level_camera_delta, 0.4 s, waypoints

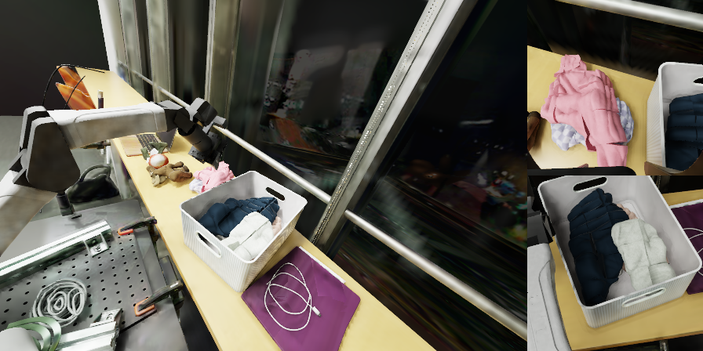R -133 349 621, 33 68 66, 89 0 -45, 61. Camera 566, 11 49 87, 98 -21 0

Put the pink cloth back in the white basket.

R429554605507500496501
